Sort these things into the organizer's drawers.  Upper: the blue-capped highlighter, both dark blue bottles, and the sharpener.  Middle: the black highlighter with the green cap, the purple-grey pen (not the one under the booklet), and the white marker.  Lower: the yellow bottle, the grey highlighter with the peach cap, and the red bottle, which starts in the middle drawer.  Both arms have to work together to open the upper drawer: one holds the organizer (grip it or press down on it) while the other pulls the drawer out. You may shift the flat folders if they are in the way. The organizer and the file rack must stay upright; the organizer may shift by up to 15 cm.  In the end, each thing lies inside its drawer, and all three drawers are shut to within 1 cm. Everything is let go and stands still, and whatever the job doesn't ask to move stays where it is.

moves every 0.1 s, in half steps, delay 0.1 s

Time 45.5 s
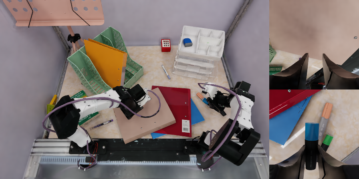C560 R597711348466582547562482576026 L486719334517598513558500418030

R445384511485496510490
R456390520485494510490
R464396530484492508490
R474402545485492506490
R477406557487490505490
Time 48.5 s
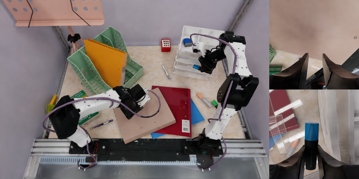C560 R588694393452584525544499590026 L486718334517598513558500418030

R506518490
R504518491
R504518491
R504518491
R504516494
R503510496
R500506500
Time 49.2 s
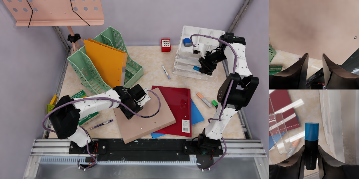C560 R588695392452584523544501590026 L486718334517598513558500418030

hold
hold
hold
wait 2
R500500500500500500514
R500500500500500500513
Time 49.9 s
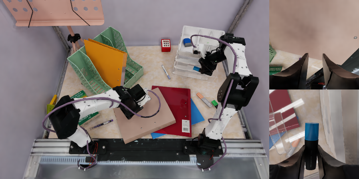C560 R588696392451584523544501590026 L486718334517598513558500418030

R500500500500500500512
R499498498
R499498498
R499498498
hold
R499500498
hold
R500498500
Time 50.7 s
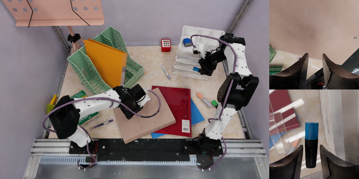C560 R588696392451584523544501590038 L486718334517598513558500418030

R498498501
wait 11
L500506500
L500512500
L499516498
L499522498
L496528497
L494532496
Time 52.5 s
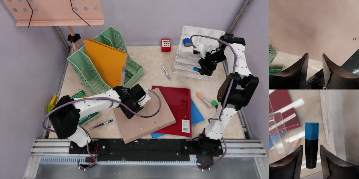C560 R588696392451584522544501590038 L486719335519597514558500418030

L493534495
L493536495
L493538495
L491540496496500505500
L493542495496500506500
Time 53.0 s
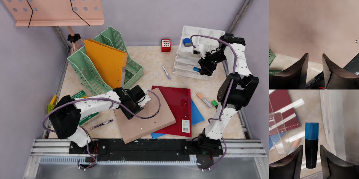C560 R588696392451584522544501590039 L487721335520597514558500418030

L493542495496500506500
L491546491495500507500
L489548492495500507500
L489546492496500506500
L490546494496500506500
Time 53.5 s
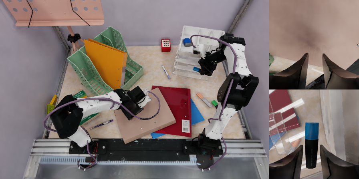C560 R588696392451584522544501590039 L487724335520597515558500418030

L490544494496500506500
L490544494496500506500
L489546492495500507500
L487546493495500507500
L487544493495500507500
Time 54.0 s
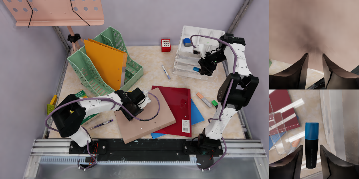C560 R588696392451584522544501590039 L487727335520597515558500418030

L489544492496500506500
L488548490496500506500
L488550490496500506500
L500500500500500500500
hold
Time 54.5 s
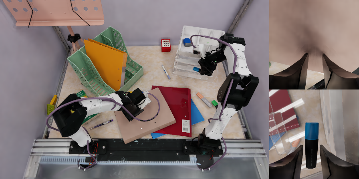C560 R588696392451584522544501590039 L487728335520597515558500418030

L500500500
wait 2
R496474502506502499500 L495480503504498495500
R492450502511504499500 L493458508508494489500
R488424504512510498500 L487438509512490485500
R487402505513516500500 L481430507512486485500
R479386504510528502500 L471436506510482488500
R472384499501540506500 L464444505506478495500
R465394498498550510500 L455442509507472496500
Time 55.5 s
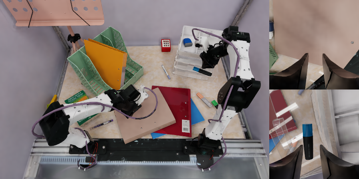C560 R587682394454582534551494586039 L487715337532592524561500421030

R461406498498556510500 L450432512509466495500
R462434500500554509491 L442426514511462495500
R468448508506552508491 L435424513513458495500
R476458519512548505493 L434436512510458497500
R480470535513548504492 L423450508510456502500
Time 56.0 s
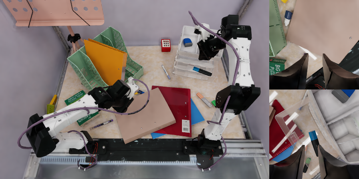C560 R579667395460578547572495569030 L479700339534587536573500432030

R477482548513550504493 L415458506508454503500
R482492552513544504494 L421468505507458505500
R482496561513546504492 L414470504509456504500
R487490570515550503492 L411472503512454505500
R488484569517546502495 L418480502510458506500
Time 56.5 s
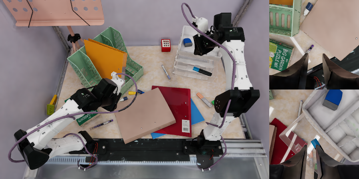C560 R573663400470574560586495550019 L466691339526583549587501451030

R488492576515548503500 L411482498510456506500
R491500588516550505500 L407488498509454509500
R496506588515546503500 L414494499506458508500
R495516590515548503500 L411494497509456509500
R494516593518550504500 L408494496509454509500
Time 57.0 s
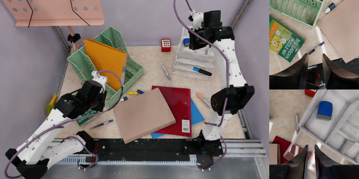C560 R569663409482570569596496529016 L451685339514578560596504473030

R497510585520546503500 L417498496506458508500
R499516590520546503500 L412496496505456509500
R505524592520546503500 L411494494505456509500
R508522586520542503500 L421492496505462509500
R507516566516530501500 L419484497506462508500
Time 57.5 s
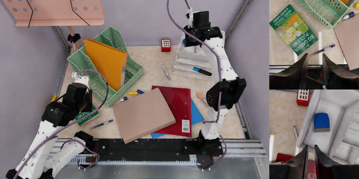C560 R566668420496567574600498507016 L436681337497573568600504500030

R508502546515520499500 L419474497507462510500
R508490534514514497500 L428474499506468508500
R506492529512510496500 L431466497508470507500
R506494524510510497500 L430466495510468506500
R505496522509508495500 L443470498507474505500
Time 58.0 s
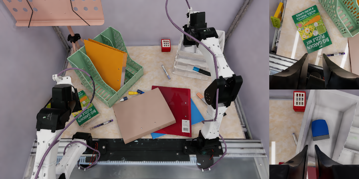C560 R567670425501565576600499499016 L421677335476569569596505528030

R502498521507506496500 L438466498509472504500
R502502517504504498500 L435464500511470503500
R501504511 L446470505511476503500
R502500504 L446468508512478505500
R502496499 L453468513512484505500
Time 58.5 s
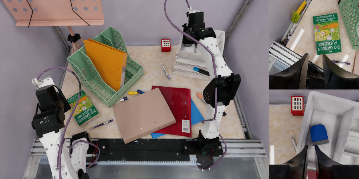C560 R567670428505562578600498496016 L408671331458565564586504551030

R501494497 L445466511513478504500
R501496497 L454470515511484503500
L461478520509490504500
R501498497 L466482522506494504500
R501498497 L464484518506492504500
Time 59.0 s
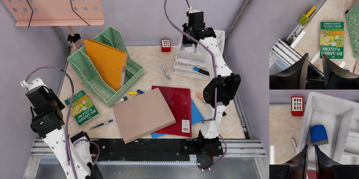C560 R567670428505562578600498496016 L401668329449561561578502563030

R501498497 L464482517506492504500
L466482517506494504500
L467482519506496504500
L469484518505496504500
L468484516505496506500
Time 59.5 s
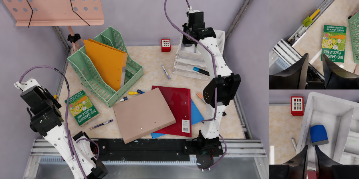C560 R567670428505562578600498496016 L397666328445560558573500568030

R498498496 L473486518505498504500
L476486519505498504500
R498498496 L481488519
L481490521
L482490518
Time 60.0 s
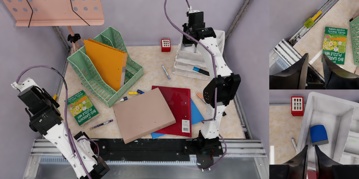C560 R567670428505562578600498496016 L396666328444559557571500570030

L482490518
L486492516
L489494510
L496494505
hold
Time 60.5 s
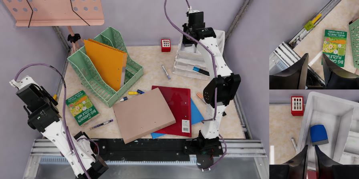C560 R567670428505562578600498496016 L394665330443558558572500570030

hold
hold
hold
hold
hold
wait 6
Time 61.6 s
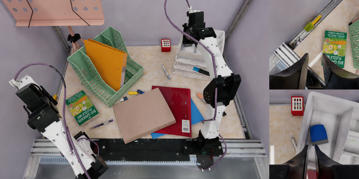C560 R567670428505562578600498496016 L393664331443557559572500570030

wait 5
R514506527502504499500
R527512553504506500500
R532512567506508499500
R536532587504510500500
R538552595502510499500
R528552585502508499500
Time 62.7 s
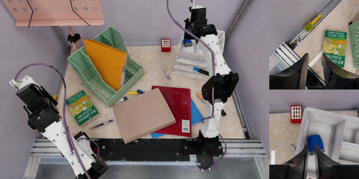C560 R570667435506557582600499493016 L394664330443558558572500570030

R522558561497506499500
R517560536493504499500
R513552525493502499500
R510550520493502499500
R503550496487500497500
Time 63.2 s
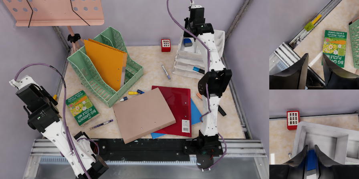C560 R573673443508557582600499490016 L394664330443558558572500570030

R496552475483498498500
R495552455480498497500
R493536438481498498500
R495508433487498497500
R492494432492496497500
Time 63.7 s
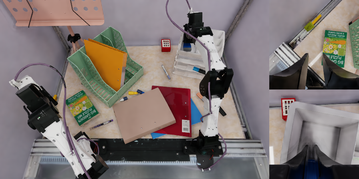C560 R573680437509565575600497491016 L394664330443558558572500570030

R491490453496496500500
R488488472500496500500
R488476490504498500511
R489470492506498499511
R490476480502504504509
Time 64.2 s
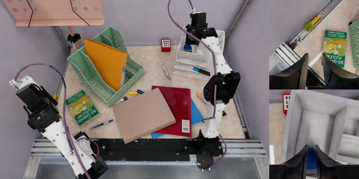C560 R573675430508565576600497491022 L394664330443558558572500570030

R490478471498508505500
R494484467495512507500
R496494475494510505500
R496504479493512504528
R495506482492512502528
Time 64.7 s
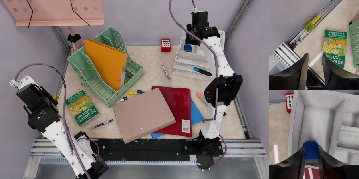C560 R572671426508566575599502488030 L394664330443558558572500570030

R494502480494514501521
R493500479494514501500
R496496479494514501500
R498492483496512500500
R502488490499510498500
